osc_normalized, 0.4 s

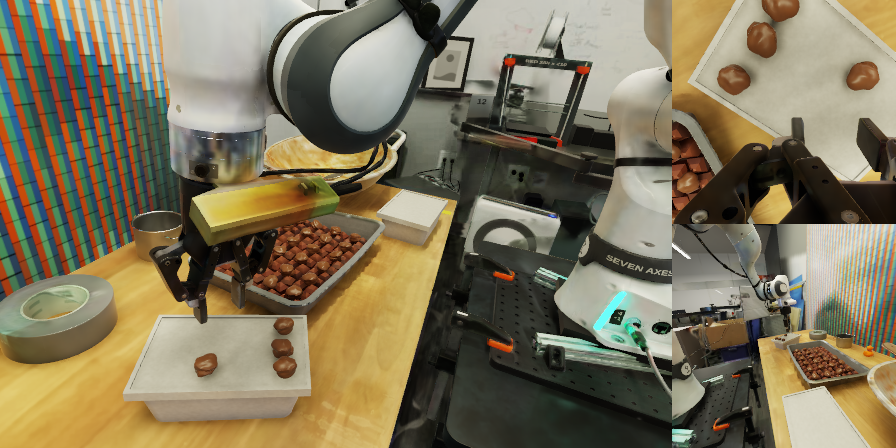R 472 397 119, 3 1 -100, 37 93 2, 40. Camera 213 680 414, 35 -83 -43, -90 -43 9

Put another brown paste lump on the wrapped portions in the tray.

[-0.044, 0.118, -0.042, 0.003, -0.004, -0.067, 0.04]
